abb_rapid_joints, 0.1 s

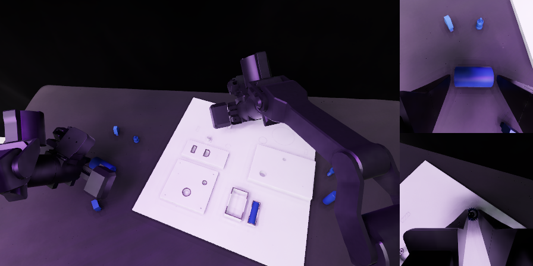R joints 18 142 121 -34 0 0, 584 -57 36, 54 18 -82, 31 -95 0, 14. L joints 15 101 58 -21 20 35, 394 293 36, 49 -23 -84, -42 -91 0, 71. Camera 153 27 540, 58 4 -82, 6 -100 0
T_ROB_R: MoveAbsJ [18.2,142.4,121.3,-34.4,-0.2,0.3], vmax, fine, tool0;
T_ROB_R: g_MoveTo 13.5;
T_ROB_L: MoveAbsJ [15.0,100.7,58.0,-20.8,20.3,35.0], vmax, fine, tool0;
T_ROB_L: g_MoveTo 70.8;

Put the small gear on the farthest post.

T_ROB_R: MoveAbsJ [18.3,142.5,120.5,-33.4,-0.1,0.5], vmax, fine, tool0;
T_ROB_R: g_MoveTo 10.5;
T_ROB_L: MoveAbsJ [14.9,101.0,57.5,-20.0,20.2,34.9], vmax, fine, tool0;
T_ROB_L: g_MoveTo 71.0;
